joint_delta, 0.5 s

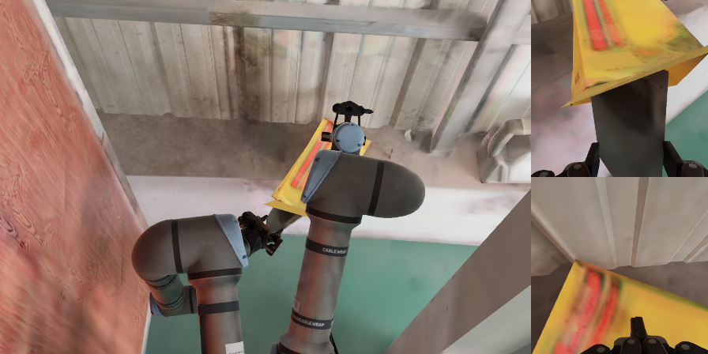R joints 60 -30 95 -180 -87 -5, 710 -463 675, 38 -18 -91, -43 -91 0, 1. L joints -101 -166 -107 42 53 36, 536 -192 624, 38 -69 -62, -88 -48 0, 58. Camera -95 33 2564, 37 -12 -92, -31 -95 0

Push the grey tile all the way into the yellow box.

R500500500499500500499 L487435593579473416461
